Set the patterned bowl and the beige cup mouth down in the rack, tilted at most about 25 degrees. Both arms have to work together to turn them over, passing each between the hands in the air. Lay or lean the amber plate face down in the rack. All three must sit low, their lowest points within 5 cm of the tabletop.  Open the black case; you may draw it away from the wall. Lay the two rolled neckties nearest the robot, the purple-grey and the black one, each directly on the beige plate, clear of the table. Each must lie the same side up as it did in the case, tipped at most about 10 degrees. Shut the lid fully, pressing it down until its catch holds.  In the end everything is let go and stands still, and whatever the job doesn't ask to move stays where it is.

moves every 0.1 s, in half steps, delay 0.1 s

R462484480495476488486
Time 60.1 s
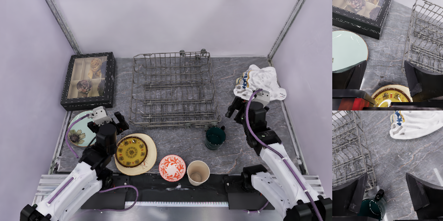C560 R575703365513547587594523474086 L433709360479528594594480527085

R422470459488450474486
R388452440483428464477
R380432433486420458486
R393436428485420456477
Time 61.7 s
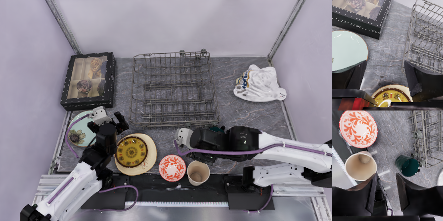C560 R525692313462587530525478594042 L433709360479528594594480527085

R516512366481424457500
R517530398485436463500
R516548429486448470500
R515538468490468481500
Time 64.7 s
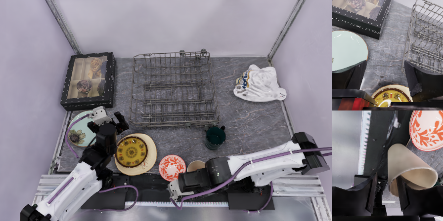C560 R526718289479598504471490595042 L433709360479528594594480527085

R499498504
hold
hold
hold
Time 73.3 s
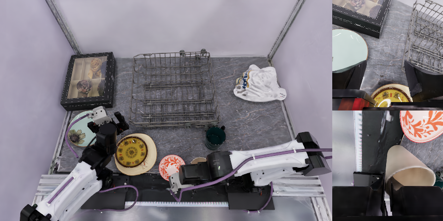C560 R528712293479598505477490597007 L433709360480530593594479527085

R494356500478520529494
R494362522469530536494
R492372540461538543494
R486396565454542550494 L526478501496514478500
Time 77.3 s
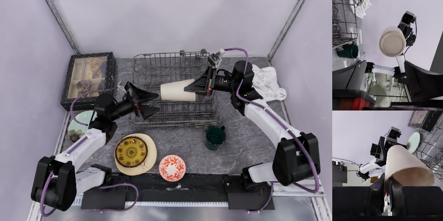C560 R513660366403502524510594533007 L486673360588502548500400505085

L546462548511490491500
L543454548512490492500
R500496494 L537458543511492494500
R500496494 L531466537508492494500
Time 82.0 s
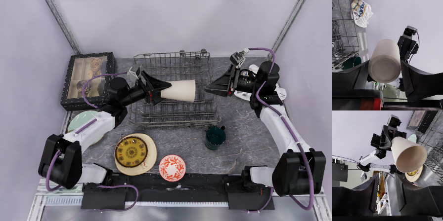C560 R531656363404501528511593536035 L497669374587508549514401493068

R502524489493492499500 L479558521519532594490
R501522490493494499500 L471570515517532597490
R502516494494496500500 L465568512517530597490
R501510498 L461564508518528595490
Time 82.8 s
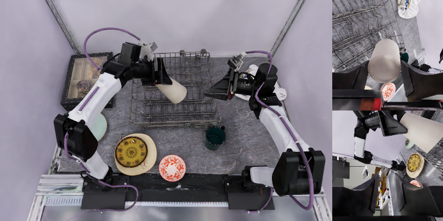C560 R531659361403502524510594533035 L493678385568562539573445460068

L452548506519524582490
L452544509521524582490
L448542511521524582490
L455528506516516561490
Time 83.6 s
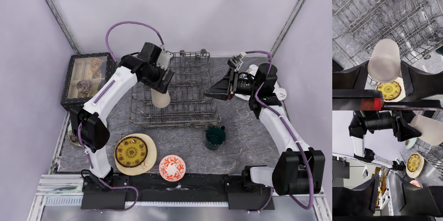C560 R531659361403502524510594533035 L487690388534584542581496442068

L487488497500502506490
L491490498
L494496498
L497500497
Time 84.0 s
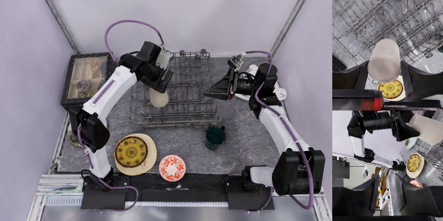C560 R531659361403502524510594533035 L486688388533585542580498441068

hold
hold
hold
hold
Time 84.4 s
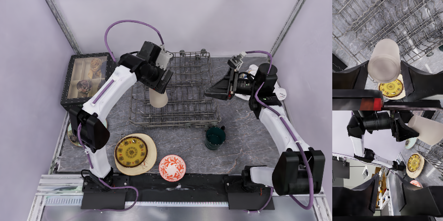C560 R531659361403502524510594533035 L485688387532585541580499440068

L503528503499500504490
L506556505496500507490
L506580505495500509490
L506598505494500510490
L507594504496500507490
L509578505
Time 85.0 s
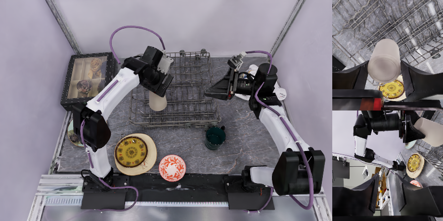C560 R531659361403502524510594533035 L484697387527588538581501441068

L510564506
L509558508
L509550508
L509542505
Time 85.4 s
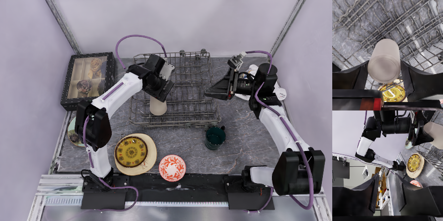C560 R531659361403502524510594533035 L485707387526589538581501441068

L507538504
L506538502
L504532498
L504524498
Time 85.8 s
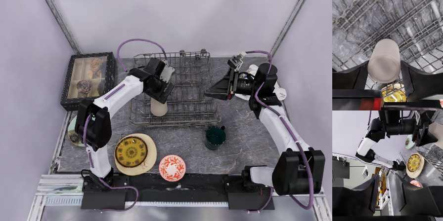C560 R531659361403502524510594533035 L485711388527588539581501441068

L503518497
L503516497
L501518496
L501518493
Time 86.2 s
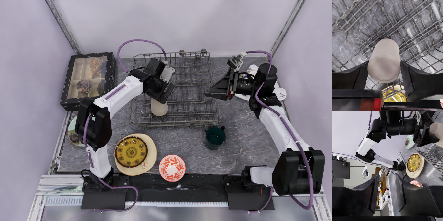C560 R531659361403502524510594533035 L485712389527588540581502441068

L501516493
L501508496
L498506496
L495502496
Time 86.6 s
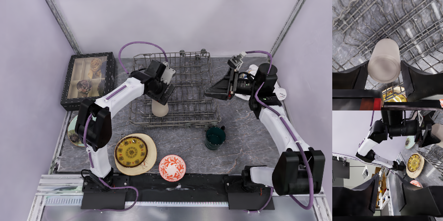C560 R531659361403502524510594533035 L486713388528587540580502441068

L495502496
L495502496
L495502496
L495502496
L495502496
L495502496
L495502496
L495502496
L495502496
L498502496497500503518
L498502496497500503518
L498502496497500503517
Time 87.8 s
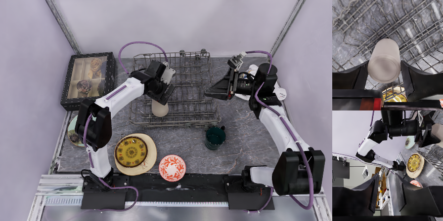C560 R531659361403502524510594533035 L486713388528587540580502441068

hold
L503498503
L505498504
L505498504
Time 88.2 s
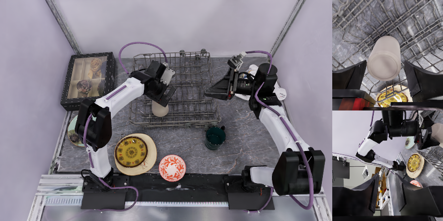C560 R531659361403502524510594533035 L485714387526589539581502441085

L506498505
L505496504
L503468503
L502438501
L500410500
L500396497
L495398488
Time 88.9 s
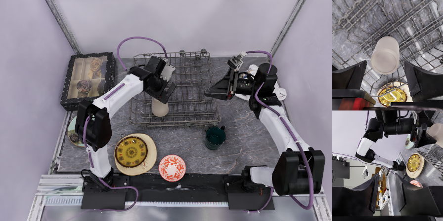C560 R531659361403502524510594533035 L486706388527588540581502441085

L490402481
L491432450502528504492
L493464420508554507492
L494492391512578510485
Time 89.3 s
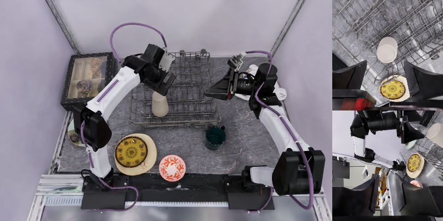C560 R531659361403502524510594533035 L485693387528587541578504438080

L500484381519594506491
L512468394525600498485
L517468404528602495491
L520480404528604495486
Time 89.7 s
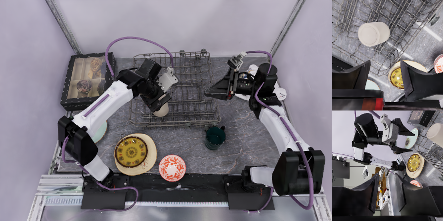C560 R531659361403502524510594533035 L482694371534589532552511415067

L520492398525606495492
L518500391524606497485
L517502388524606497490
L517512383522604496492
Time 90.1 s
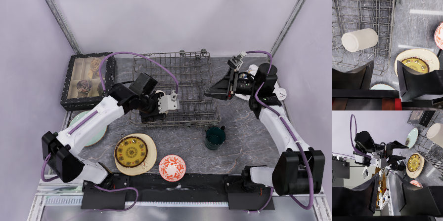C560 R531659361403502524510594533035 L482693354546586521502522403047

L513520379520602499500
L508532372518598500500
L508540369517596502500
L504550364516594500500
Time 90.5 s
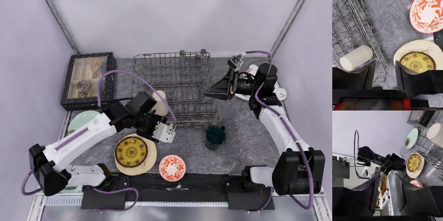C560 R531659361403502524510594533035 L483697337551586507457532416043

L503554362514594502500
L502560367514592502500
L503560371516590500500
L503568408513578500500
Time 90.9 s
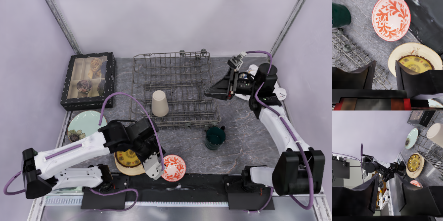C560 R531659361403502524510594533035 L483706316546588490422535448043

L505570446513564498500
L507548482510540495500
L511526494504524493500
L515506495499514492500
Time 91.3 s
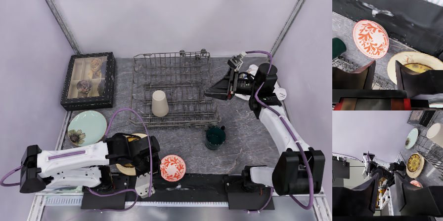C560 R531659361403502524510594533035 L481715307539590482410534475043

L512502495498508493500
L507504492495504496500
L505504491494504498500
L502504491493502499500
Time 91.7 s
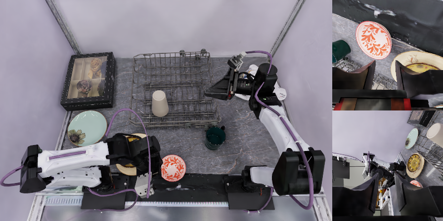C560 R531659361403502524510594533035 L483715307541590483410538480043

L501504493493502499500
L500504494
L498502496
hold
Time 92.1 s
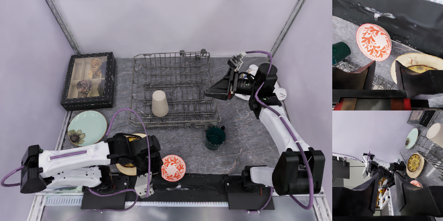C560 R531659361403502524510594533035 L483716307541589480410538480043

hold
hold
hold
L499520504
L499544507
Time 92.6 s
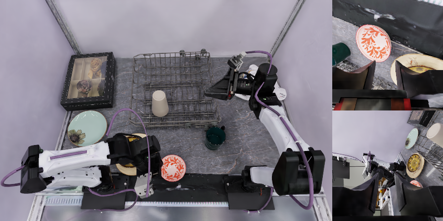C560 R531659361403502524510594533035 L483716306541589479410538480043

L505560504
L514564502
L531554498
L539550494504500493500
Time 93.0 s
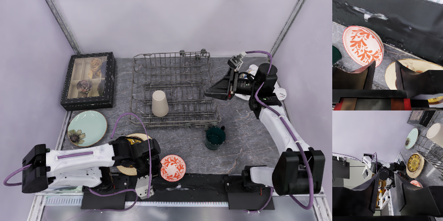C560 R531659361403502524510594533035 L482726306539590479408535479043

L539538494504498493500
L538532496504496493500
L529514504505494494500
L520506507505494494500
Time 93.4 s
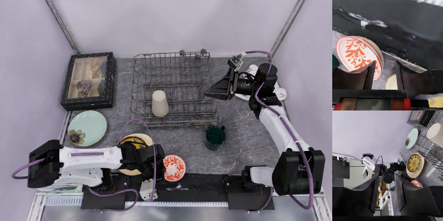C560 R531659361403502524510594533035 L486733304539589477409536481043

L511498509505494497500
L503500508506494500500
L502500507504494501500
L499500507504494501500
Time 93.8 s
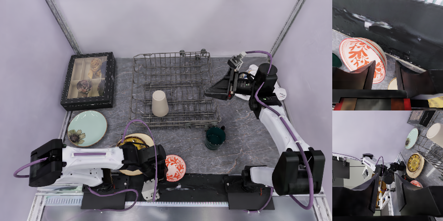C560 R531659361403502524510594533035 L488733304542588478409538481043

L500500506
L499500504
hold
hold
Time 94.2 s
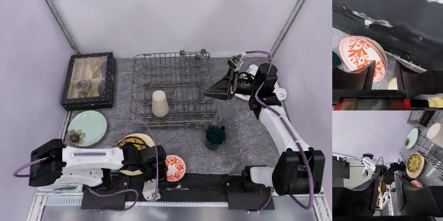C560 R531659361403502524510594533035 L488733305542589480410538479043

hold
hold
hold
L501500498500502500460
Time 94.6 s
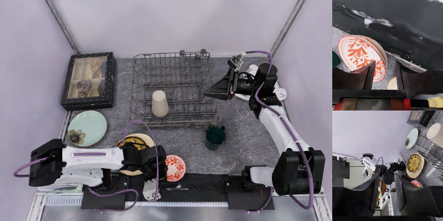C560 R531659361403502524510594533035 L488733305542589481410538479043

L501500498500502500460
L501500498500502500470
L498500499499500502495
L500500500500500500495
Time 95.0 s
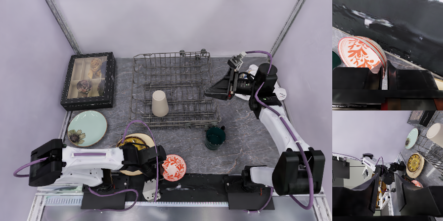C560 R531659361403502524510594533035 L488733305542589481410538480006

L500500500500500500495
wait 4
L500478500
L500454500
L500422500496496499495
L506390500492492493495
L516360503488486487495
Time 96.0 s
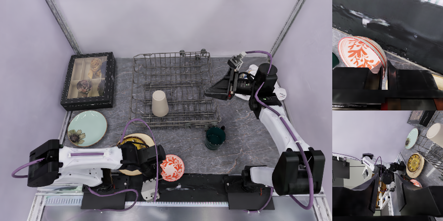C560 R531659361403502524510594533035 L486730305539590480409535479006

L514348499482482484495
L505348497473478485495
L501350496469476487495
L500356506460468482495
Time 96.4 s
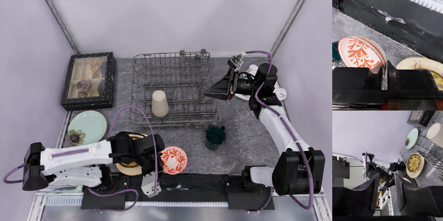C560 R531659361403502524510594533035 L489712306546586480413539471006

L504360517452460477495
L509378532441452470495
L514392539437450466495
L521410542433450461495
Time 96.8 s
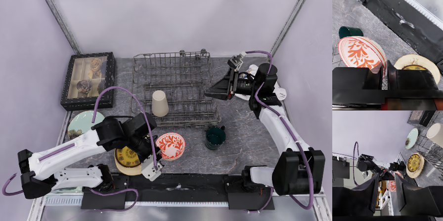C560 R531659361403502524510594533035 L488692312560577477428538441006

L530420545433452458495
L536420550436452455495
L544414556440452450495
L547414562442450447495
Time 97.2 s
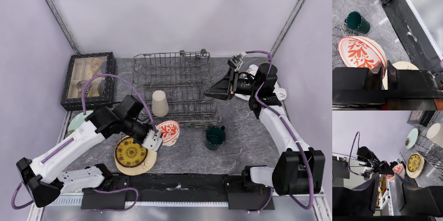C560 R531659361403502524510594533035 L488686321575562477456521413006

L544414565442450447495
L542420568442448447495
L536418571444448449495
L535412575447448449495
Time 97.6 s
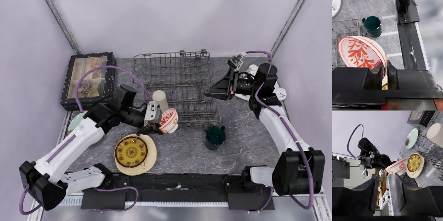C560 R531659361403502524510594533035 L492681331589543489489497401006

L534404577449446448495
L530400579452446448495
L527402582454444449495
R485520503481506507518 L522406591456438454495
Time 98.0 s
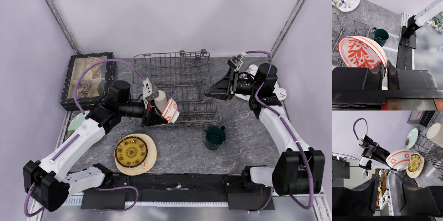C560 R531659361403502524510594533035 L496675341596527506515467407006

R468540504461514514518 L518410598454434455495
R455556506445520521531 L517414602454432458495
R447550507441524526519 L515418605452430458495
R464516511463520521513 L510428580471448467495
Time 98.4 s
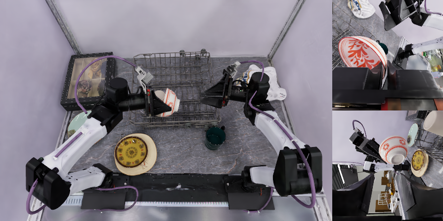C560 R527669360404503528506599511063 L499669352594519528534439428006

R481492516483516514500 L506430558490464472495
R496476517499510510500 L504424535508480478495
R498480511506506505500 L504420522519490482495
R496484507506504502500 L506422518523494483495
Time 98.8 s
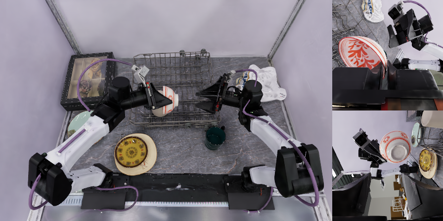C560 R524671361406502534501600496070 L499670359588521542542426448006

R496488505506502502500 L505424515524496484495
R497490503 L505428515524498484495
R497490500 L504442511520498489495
R497494500 L502460507515500492495
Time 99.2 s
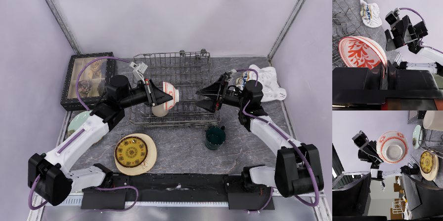C560 R524670362407500536500600498070 L499664360588515544540427445006

L500480503510500495495
L498494499
hold
L497506497
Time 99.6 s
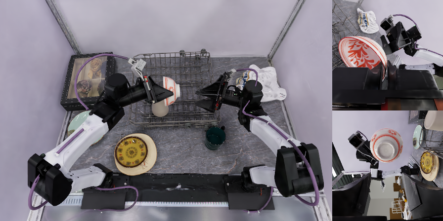C560 R523670362406500535499600498070 L500660361589510545538429441006

L498508496
L497508497
L498508499
L498510499
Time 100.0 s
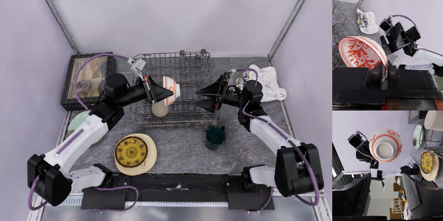C560 R523670362406500535499600498070 L500659361589509545537429440006

L498512499
L498512499
L500512500
L500512500
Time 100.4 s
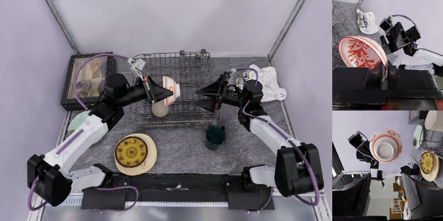C560 R523669362406500535499600499070 L500659361589509545537429440006

L500510500
L500508500
L500506500
L500506500
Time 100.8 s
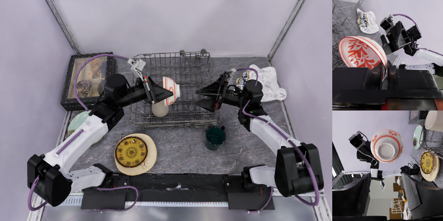C560 R523669362406500535499600499070 L500660361589509545537429441006

L500506500
L500504500
hold
hold
hold
